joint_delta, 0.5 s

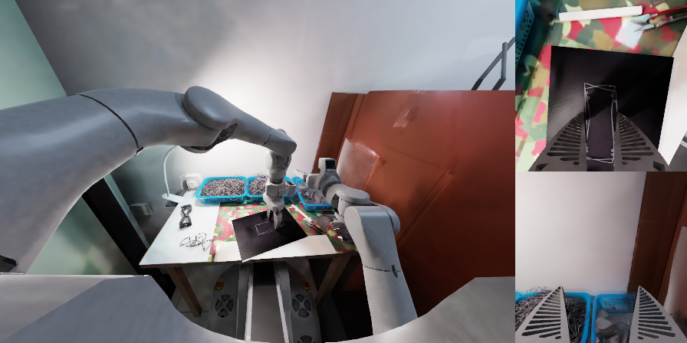R joints -93 0 -1 -140 -1 -55 0, 379 -221 227, 97 1 -23, 1 -100 0, 119. L joints -17 -10 129 -57 -106 63 -17, 243 -47 21, 0 0 -100, -90 -44 0, 50. Base. Camera -234 25 573, 87 0 -50, 0 -100 0

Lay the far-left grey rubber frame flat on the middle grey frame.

L455512483473485522495540 B500500500
